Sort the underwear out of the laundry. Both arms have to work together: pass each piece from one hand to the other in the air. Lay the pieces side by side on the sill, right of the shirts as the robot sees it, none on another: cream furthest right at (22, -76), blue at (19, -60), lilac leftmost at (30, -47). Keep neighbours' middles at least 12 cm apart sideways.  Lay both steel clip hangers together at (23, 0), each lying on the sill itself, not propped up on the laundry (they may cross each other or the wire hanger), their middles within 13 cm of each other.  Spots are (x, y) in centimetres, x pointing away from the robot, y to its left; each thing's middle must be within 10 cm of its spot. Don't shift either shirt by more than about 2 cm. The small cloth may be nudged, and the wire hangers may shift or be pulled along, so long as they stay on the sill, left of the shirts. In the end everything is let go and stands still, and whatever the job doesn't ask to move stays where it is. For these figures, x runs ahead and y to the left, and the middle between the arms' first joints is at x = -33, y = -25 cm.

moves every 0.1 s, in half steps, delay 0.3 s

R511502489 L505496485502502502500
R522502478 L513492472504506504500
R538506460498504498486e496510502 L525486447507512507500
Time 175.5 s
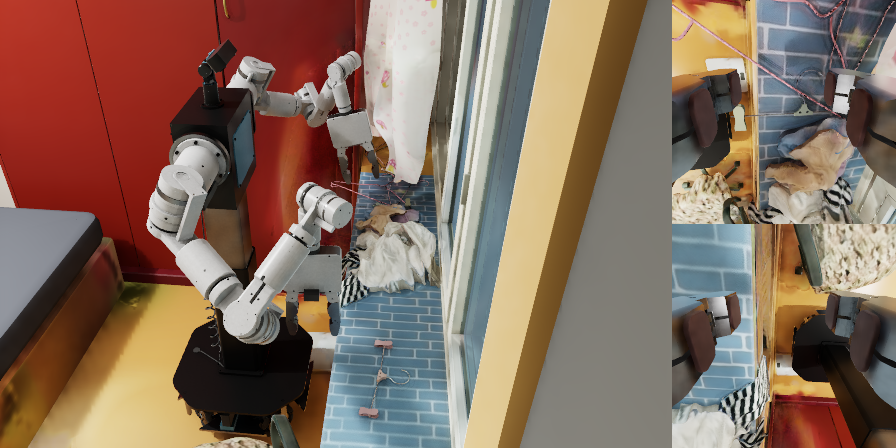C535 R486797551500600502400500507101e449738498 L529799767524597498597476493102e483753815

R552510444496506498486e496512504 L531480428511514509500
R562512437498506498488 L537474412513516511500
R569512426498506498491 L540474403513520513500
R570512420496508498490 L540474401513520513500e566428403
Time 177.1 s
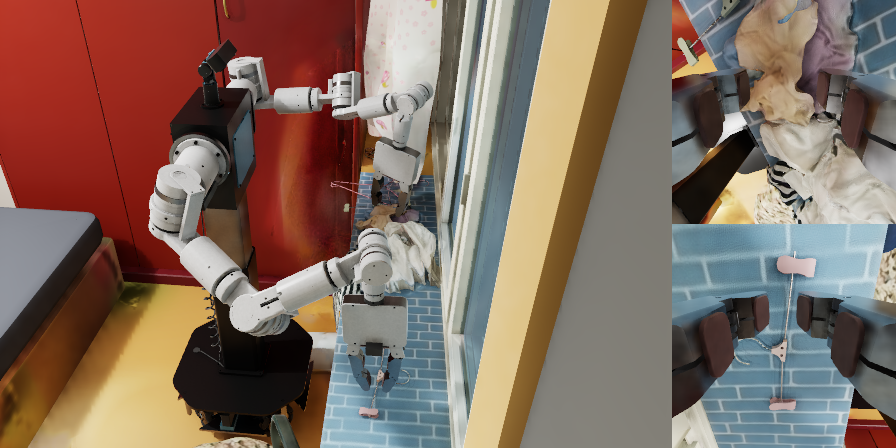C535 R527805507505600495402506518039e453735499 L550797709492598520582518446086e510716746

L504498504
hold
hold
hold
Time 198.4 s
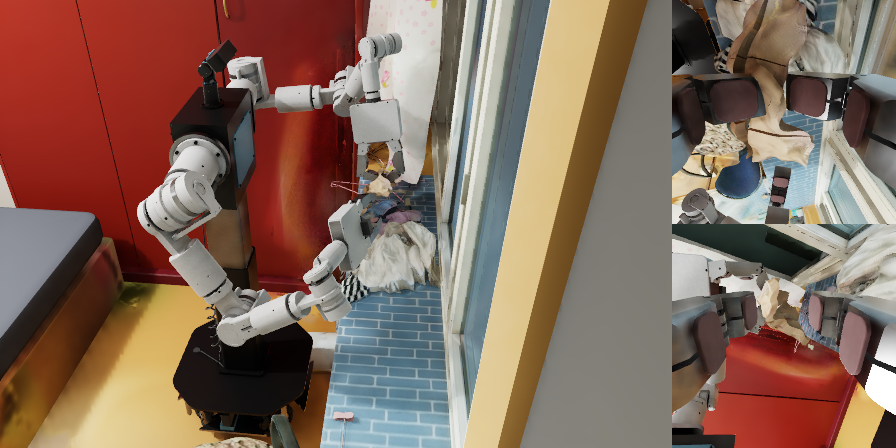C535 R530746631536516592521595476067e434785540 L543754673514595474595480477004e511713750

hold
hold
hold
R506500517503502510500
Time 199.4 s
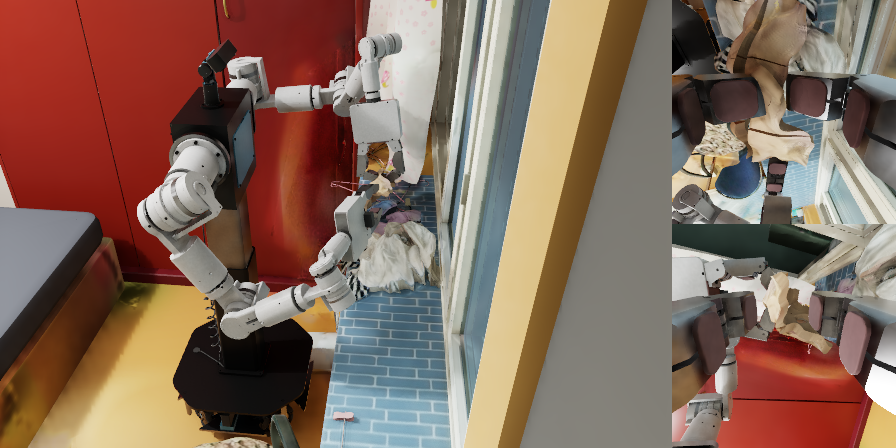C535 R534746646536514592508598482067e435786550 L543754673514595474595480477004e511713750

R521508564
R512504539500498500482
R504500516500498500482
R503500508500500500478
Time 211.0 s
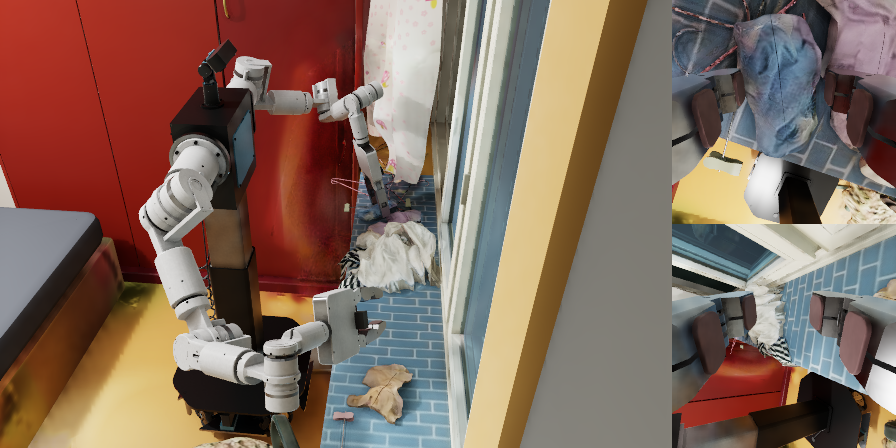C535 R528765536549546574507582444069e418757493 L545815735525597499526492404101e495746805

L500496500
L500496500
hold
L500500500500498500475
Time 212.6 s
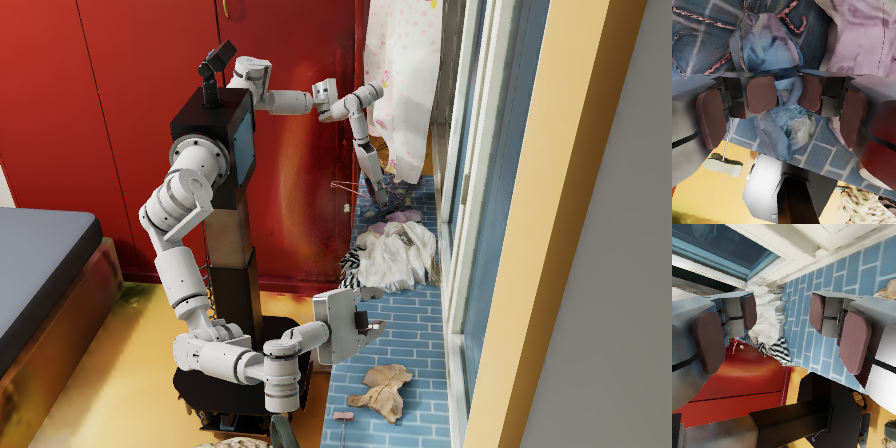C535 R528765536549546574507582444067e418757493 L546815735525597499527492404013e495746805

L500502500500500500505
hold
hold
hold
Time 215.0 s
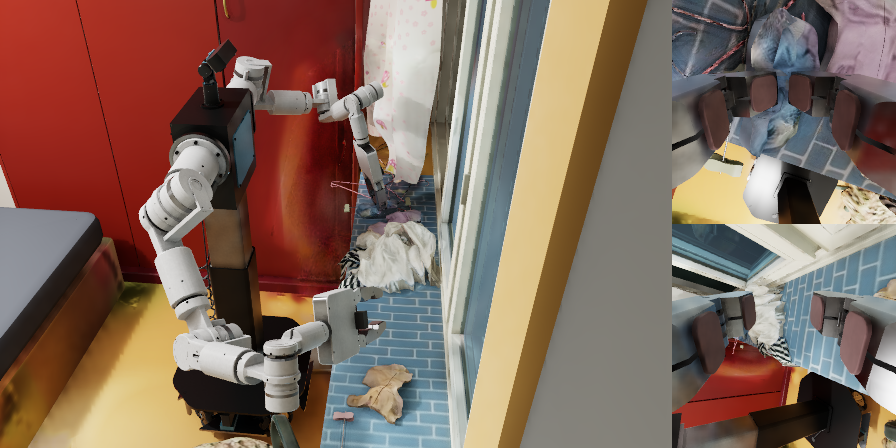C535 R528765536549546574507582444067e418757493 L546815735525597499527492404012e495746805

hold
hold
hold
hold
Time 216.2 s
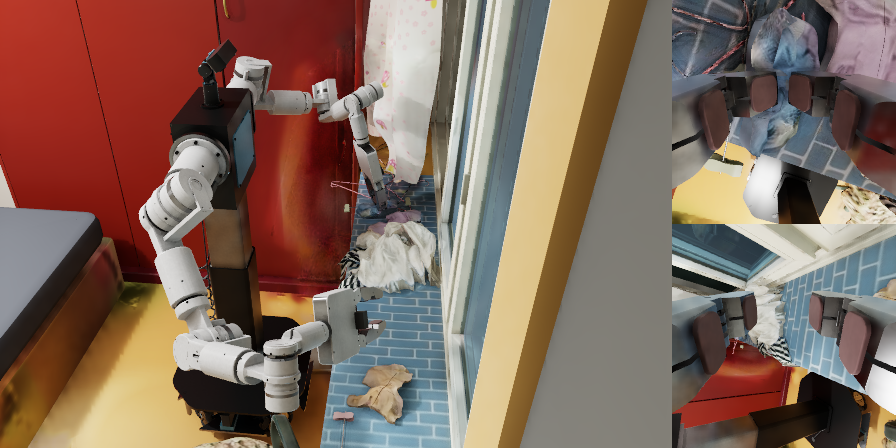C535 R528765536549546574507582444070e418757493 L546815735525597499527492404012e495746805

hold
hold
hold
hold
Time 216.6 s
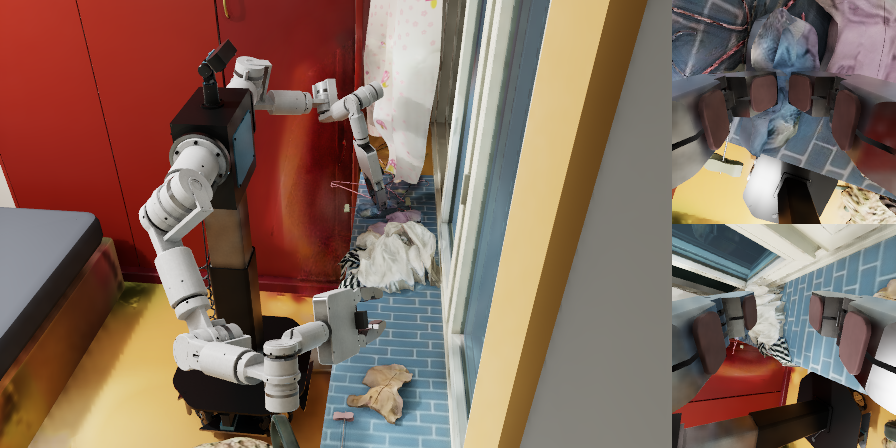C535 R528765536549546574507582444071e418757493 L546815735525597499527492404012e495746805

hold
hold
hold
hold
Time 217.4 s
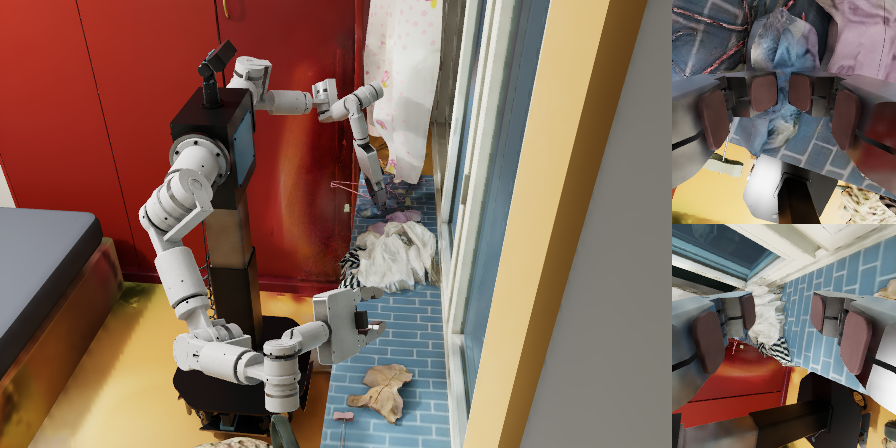C535 R528765536549546574507582444068e418757493 L546815735525597499527492404012e495746805

hold
hold
hold
hold
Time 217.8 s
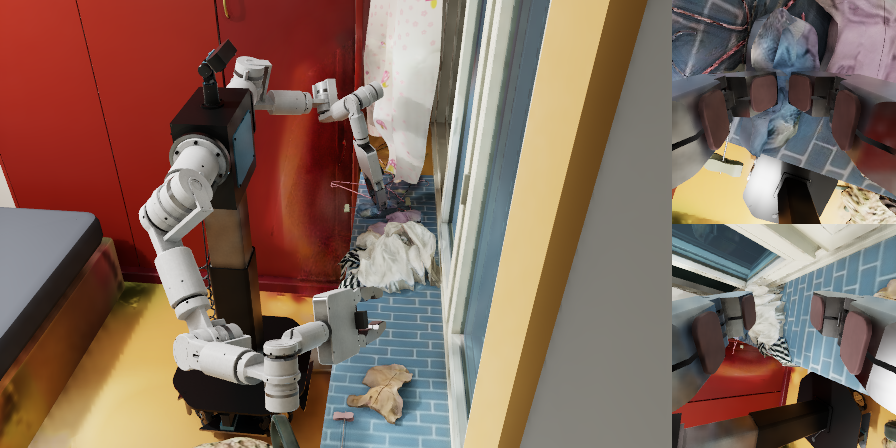C535 R528765536549546574507582444067e418757493 L546815735525597499527492404012e495746805

hold
L502502500500500500496
hold
L500506500
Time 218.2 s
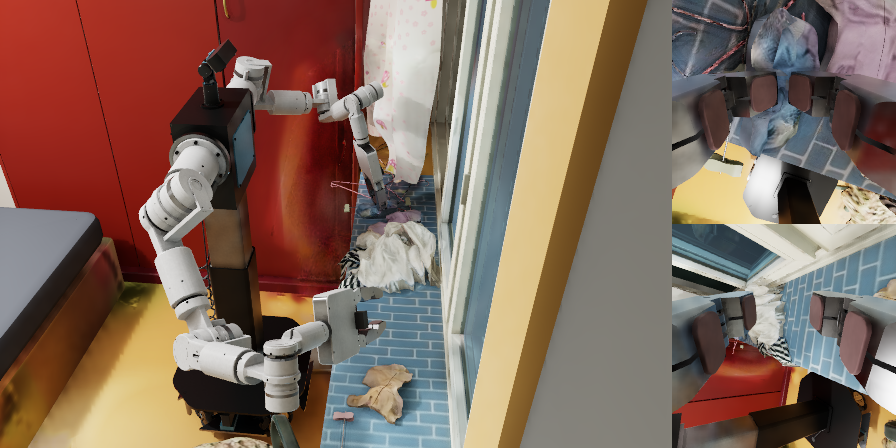C535 R528765536549546574507582444067e418757493 L546815735525597499527492404012e495746805

L502506500
L502506500500500500506
L502506500
L502506500
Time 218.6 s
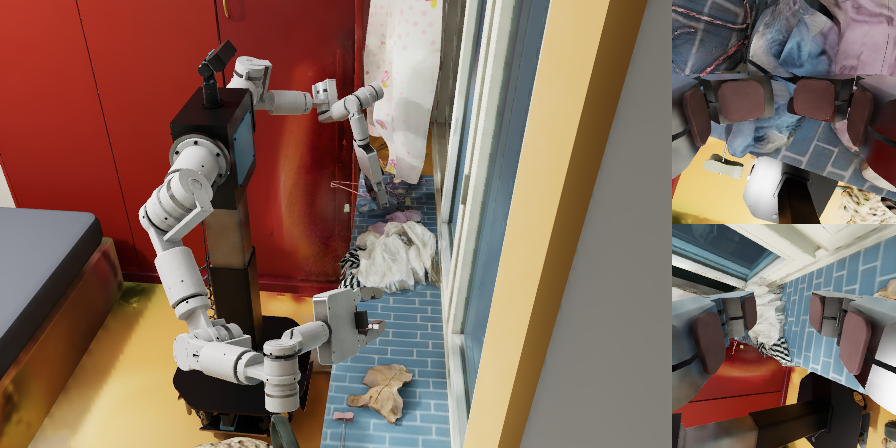C535 R528765536549546574507582444067e418757493 L546816735525597499527492404004e494747805

L502504500
hold
L500504500
L500504500
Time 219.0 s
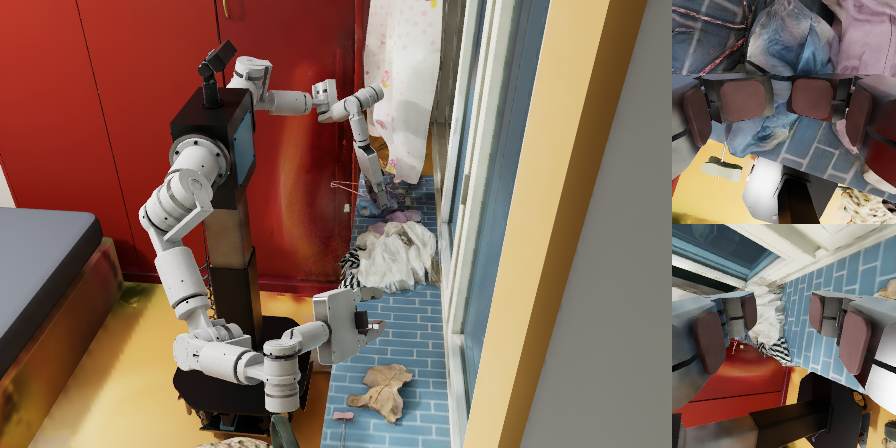C535 R528765536549546574507582444069e418757493 L546817735525597499527492404004e494747805

L502504500
L500500500
L500500500
hold
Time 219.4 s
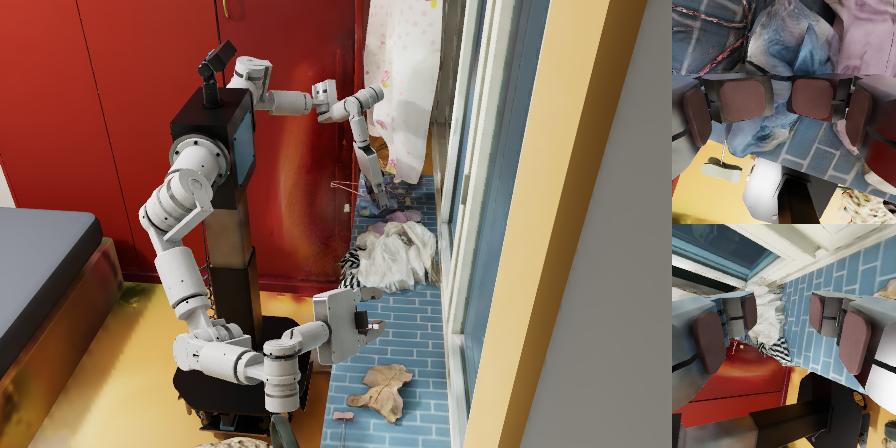C535 R528765536549546574507582444071e418757493 L546817735525597499527492404004e494747805

hold
hold
hold
hold
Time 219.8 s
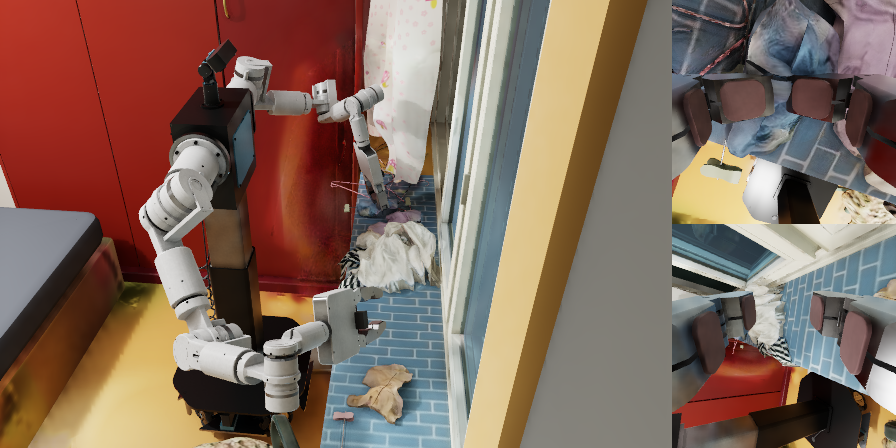C535 R528765536549546574507582444070e418757493 L546817735525597499527492404004e494747805

hold
hold
hold
hold
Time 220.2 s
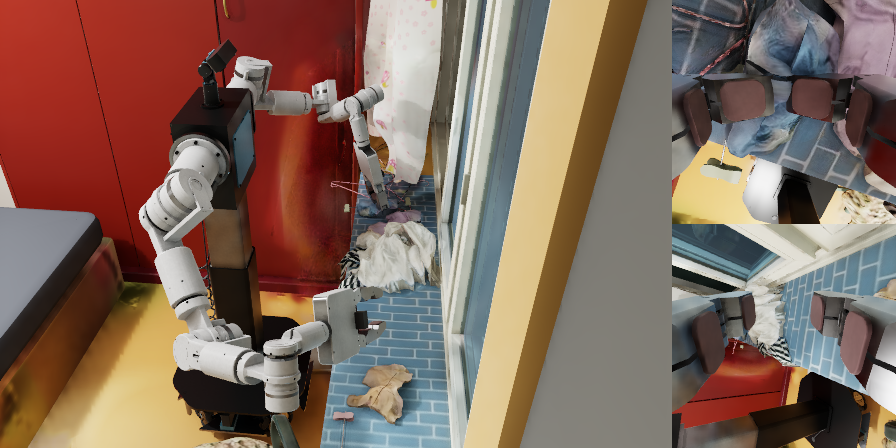C535 R528765536549546574507582444068e418757493 L546817735525597499527492404004e494747805

hold
hold
hold
hold
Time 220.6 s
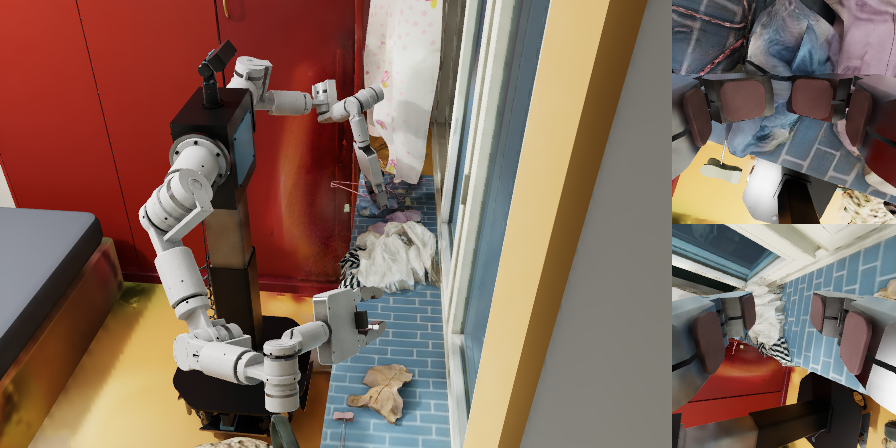C535 R528765536549546574507582444068e418757493 L546817735525597499527492404004e494747805

hold
hold
hold
hold
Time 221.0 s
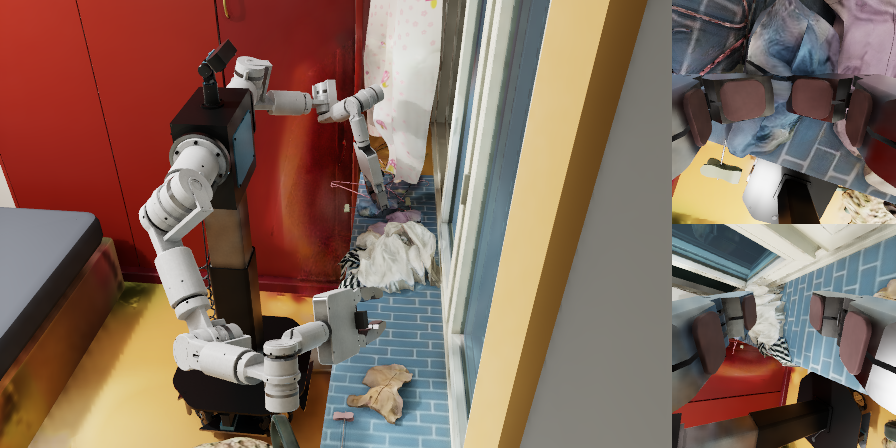C535 R528765536549546574507582444067e418757493 L546817735525597499527492404004e494747805

hold
hold
hold
hold
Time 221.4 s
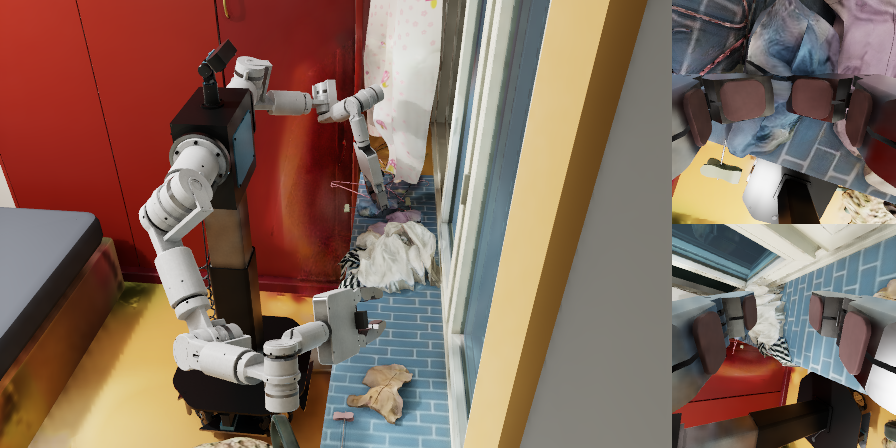C535 R528765536549546574507582444068e418757493 L546817735525597499527492404004e494747805

hold
hold
hold
hold
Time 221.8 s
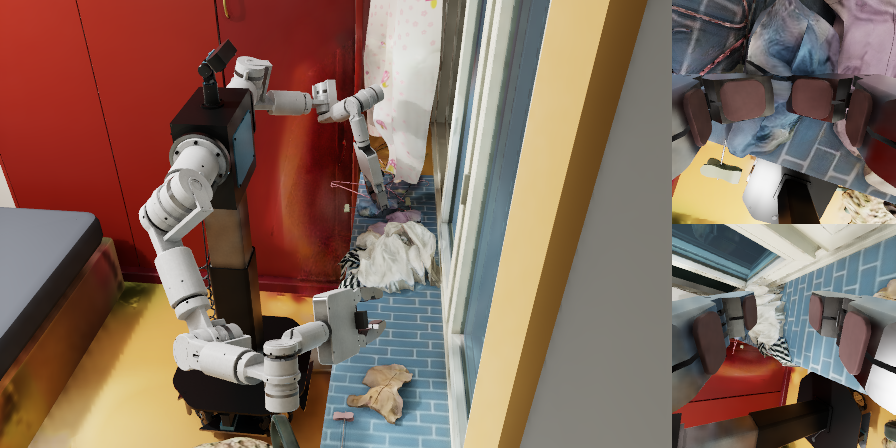C535 R528765536549546574507582444070e418757493 L546817735525597499527492404004e494747805

hold
hold
hold
hold
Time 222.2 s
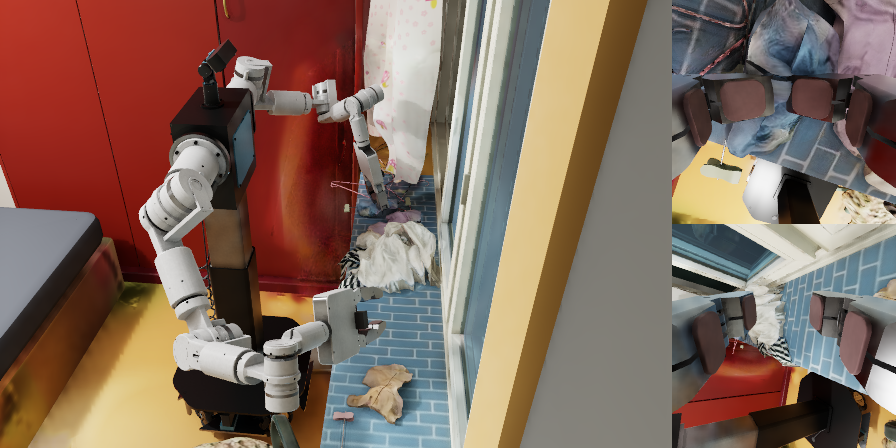C535 R528765536549546574507582444071e418757493 L546817735525597499527492404004e494747805

hold
hold
hold
hold
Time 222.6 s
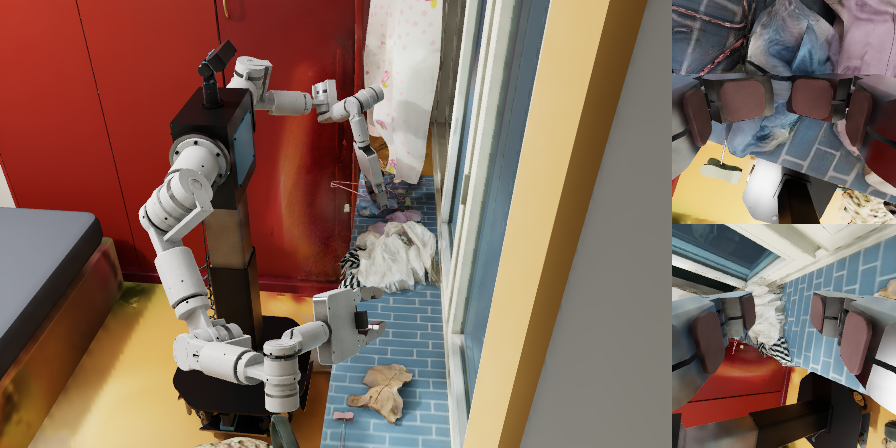C535 R528765536549546574507582444069e418757493 L546817735525597499527492404004e494747805

hold
hold
hold
hold
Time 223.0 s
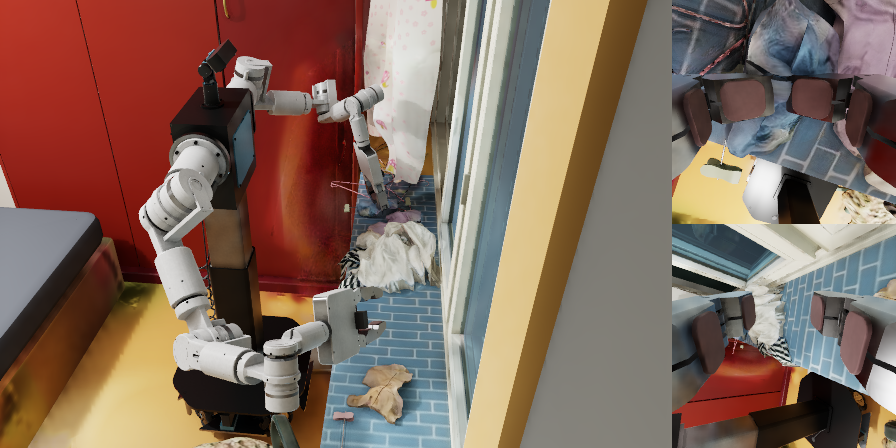C535 R528765536549546574507582444068e418757493 L546817735525597499527492404004e494747805

hold
hold
hold
hold
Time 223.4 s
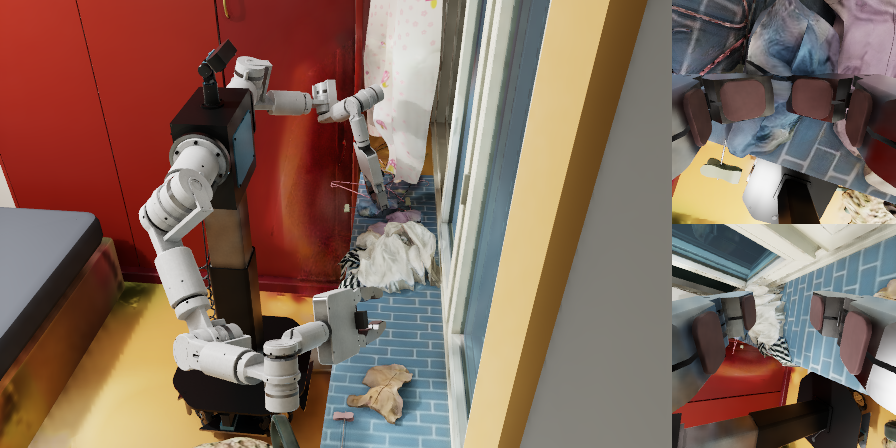C535 R528765536549546574507582444067e418757493 L546817735525597499527492404004e494747805

hold
hold
hold
hold
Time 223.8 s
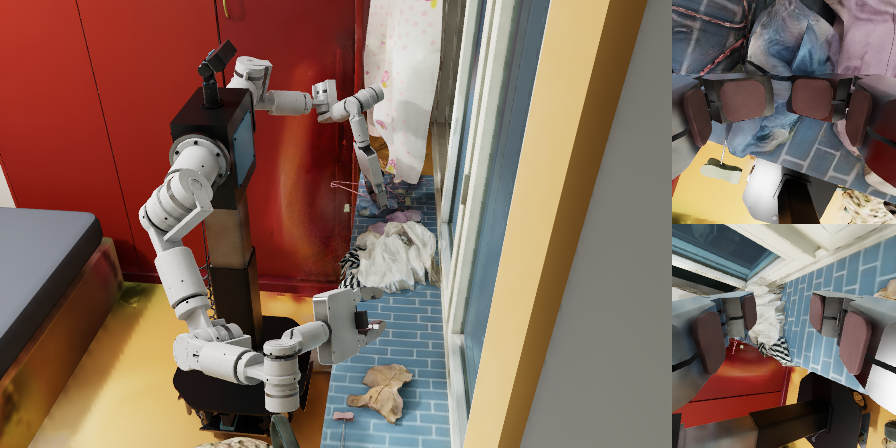C535 R528765536549546574507582444067e418757493 L546817735525597499527492404004e494747805

hold
hold
hold
hold
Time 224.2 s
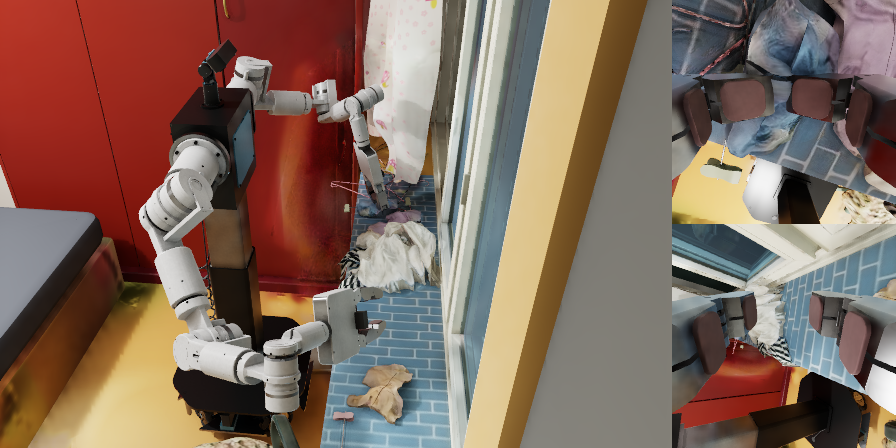C535 R528765536549546574507582444068e418757493 L546817735525597499527492404004e494747805

hold
hold
hold
hold
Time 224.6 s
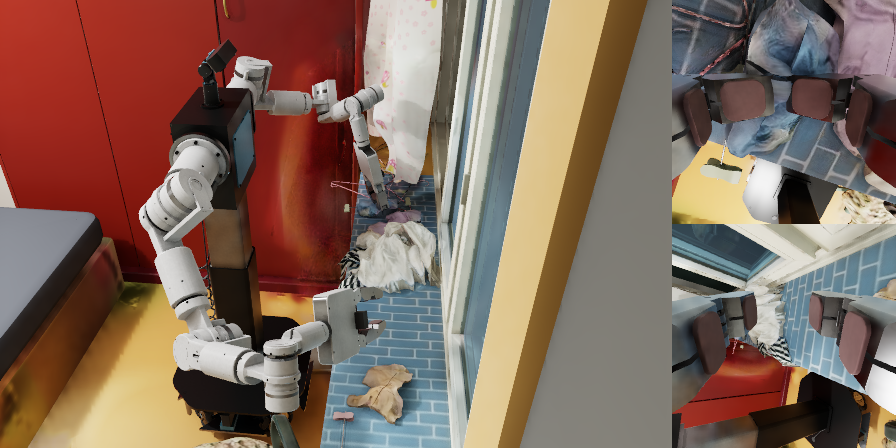C535 R528765536549546574507582444071e418757493 L546817735525597499527492404004e494747805

hold
R501498512502498500500 L498480500
R501494524 L496460502
R501488552504496498500 L498446502
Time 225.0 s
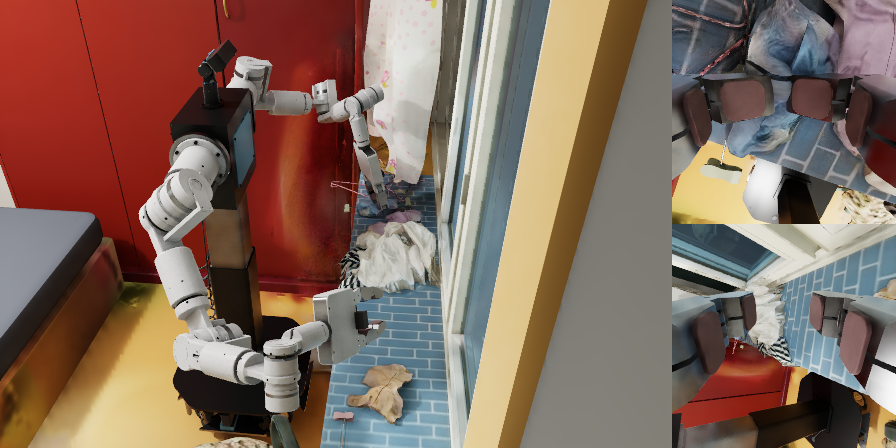C535 R528765536549546574507582444071e419758493 L546817735525597499527492404004e494746805

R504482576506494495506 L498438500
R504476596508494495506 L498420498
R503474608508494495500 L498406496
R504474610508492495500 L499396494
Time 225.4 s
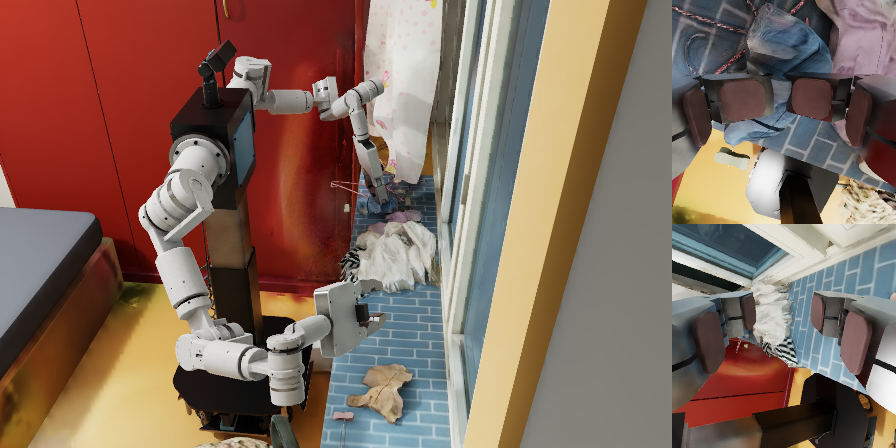C535 R529763546548543577510584446070e420761496 L545808737525597500527493404004e498742803

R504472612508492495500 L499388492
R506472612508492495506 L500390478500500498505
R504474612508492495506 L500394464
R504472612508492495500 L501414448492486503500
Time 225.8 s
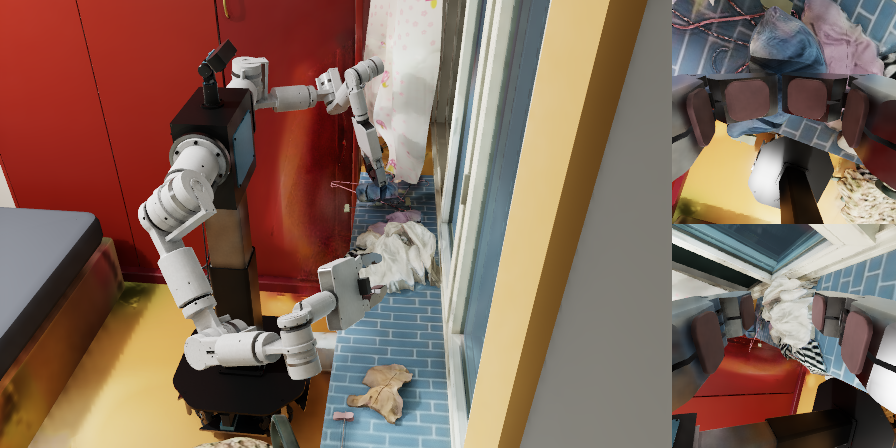C535 R530756569546537581516586452073e424768504 L543786736524597500527493404004e504730797

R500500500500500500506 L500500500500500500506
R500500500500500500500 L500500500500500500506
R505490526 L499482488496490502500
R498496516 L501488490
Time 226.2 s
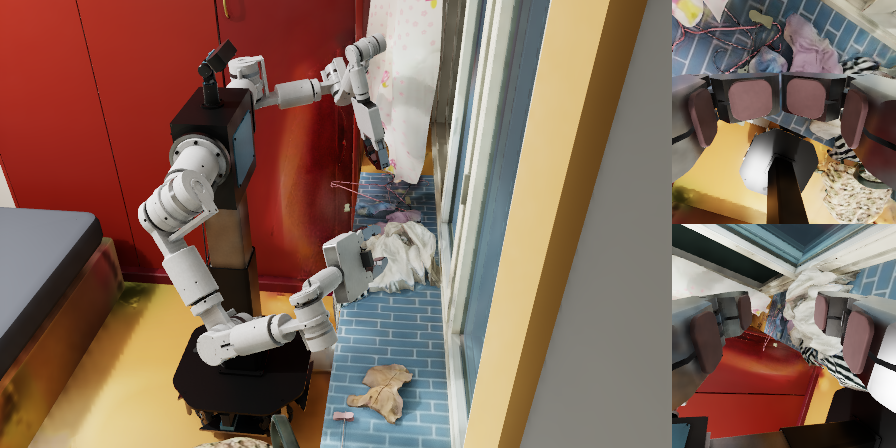C535 R531753585543533584519588456078e428772511 L544772730525597499528492404004e510719789

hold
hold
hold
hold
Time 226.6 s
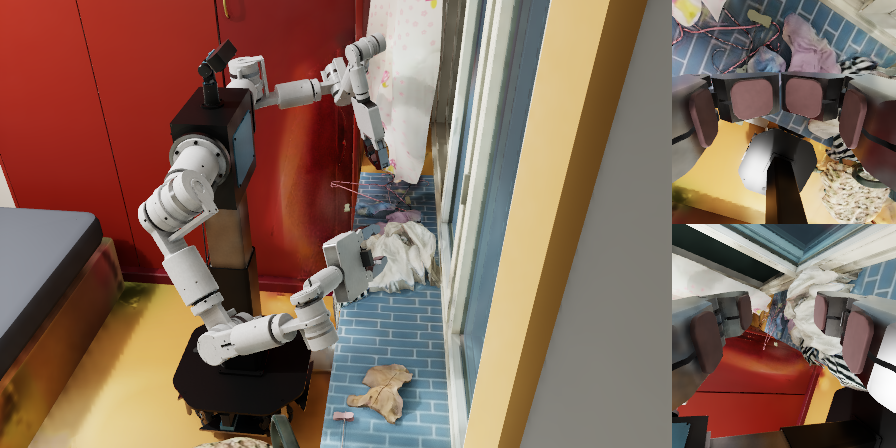C535 R531752588542532585520588457079e428772511 L543770729524597498532490406004e510720789

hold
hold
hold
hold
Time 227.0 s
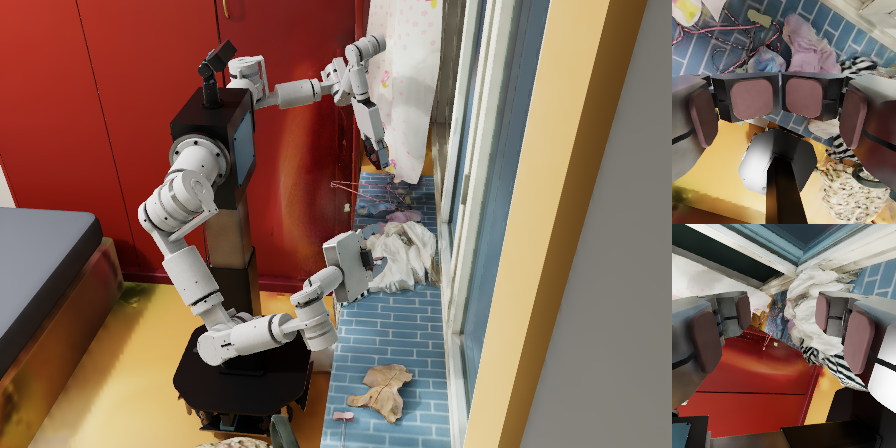C535 R531752588542532585520588457078e428772511 L543770729524597498532490406004e510720789

hold
hold
hold
hold
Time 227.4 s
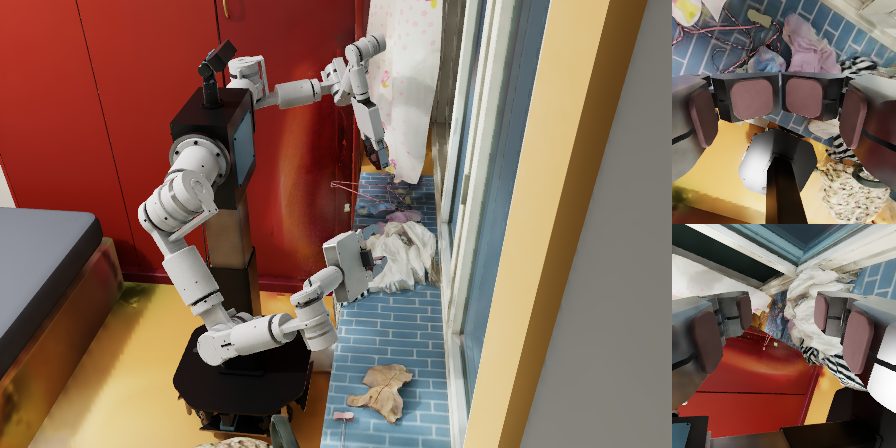C535 R531752588542532585520588457079e428772511 L543770729524597498532490406004e510720789

hold
hold
hold
hold
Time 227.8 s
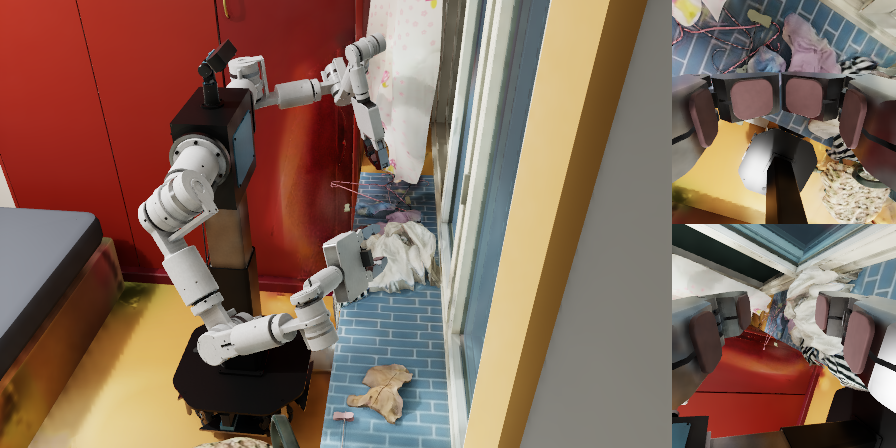C535 R531752588542532585520588457079e428772511 L543770729524597498532490406004e510720789

hold
hold
hold
hold
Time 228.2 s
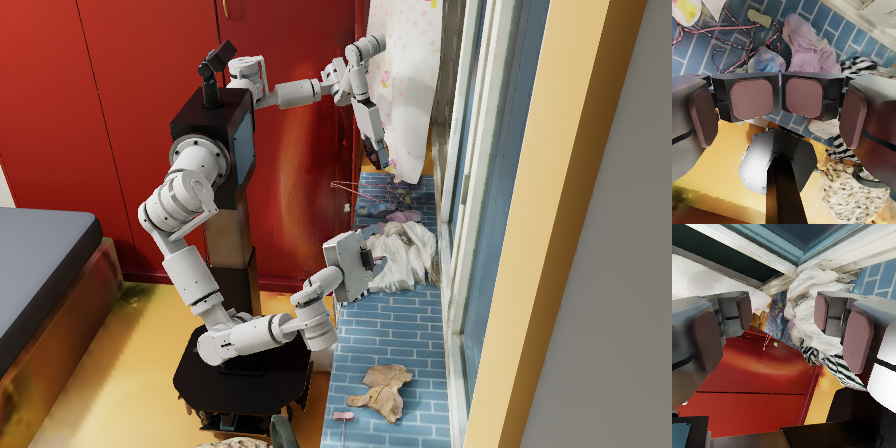C535 R531752588542532585520588457079e428772511 L543770729524597498532490406004e510720789

hold
hold
hold
hold
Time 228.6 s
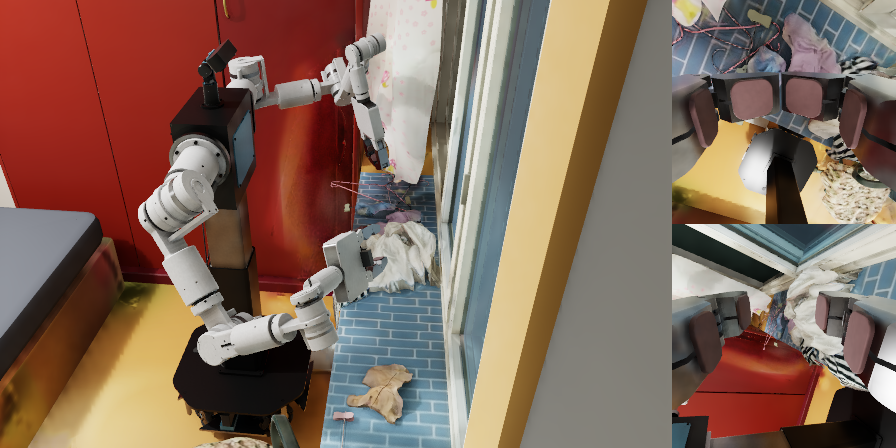C535 R531752588542532585520588457079e428772511 L543770729524597498532490406004e510720789

hold
hold
hold
hold
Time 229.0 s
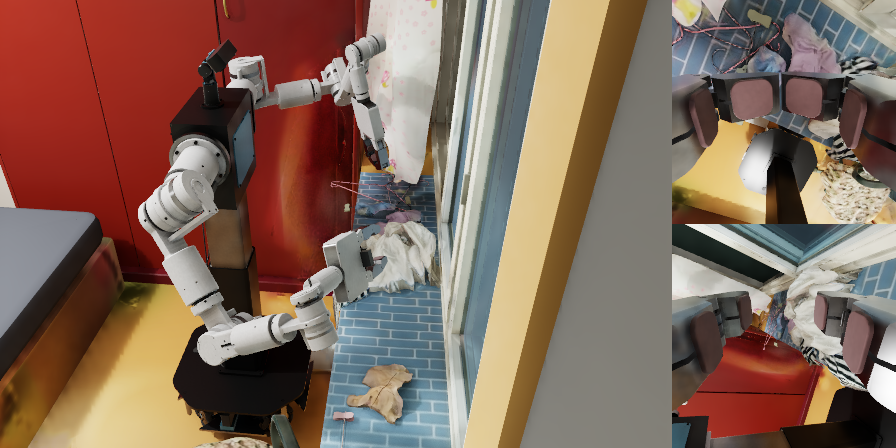C535 R531752588542532585520588457079e428772511 L543770729524597498532490406004e510720789

hold
hold
hold
hold
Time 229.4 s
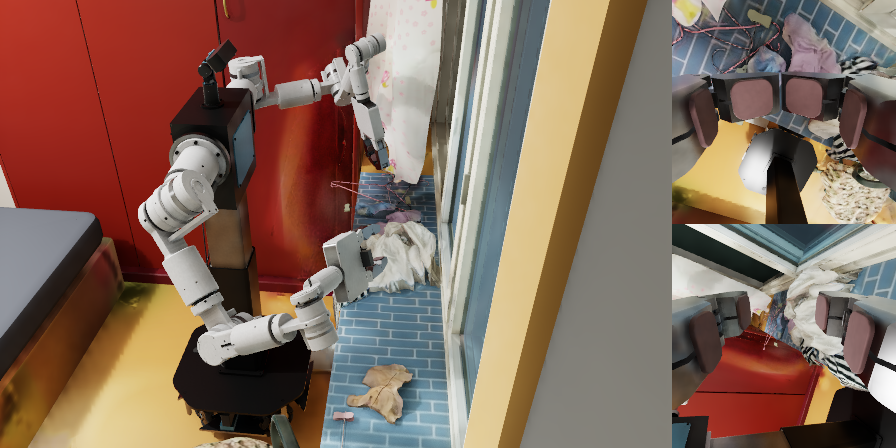C535 R531752588542532585520588457079e428772511 L543770729524597498532490406004e510720789

hold
hold
hold
hold
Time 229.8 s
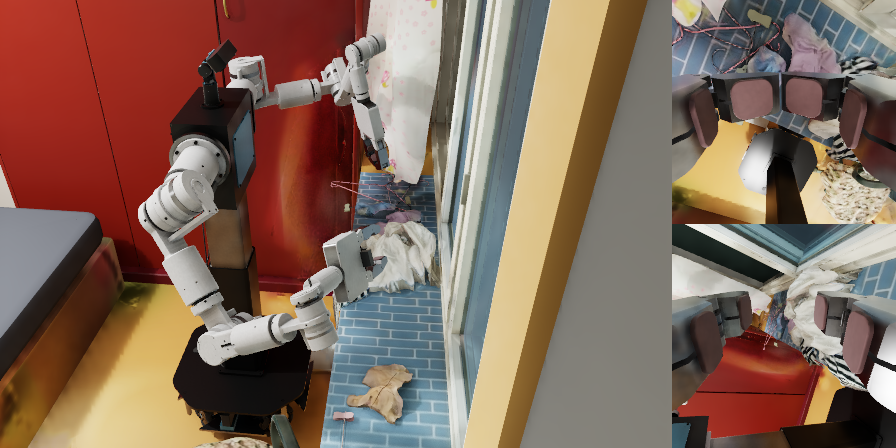C535 R531752588542532585520588457079e428772511 L543770729524597498532490406004e510720789

hold
hold
hold
hold
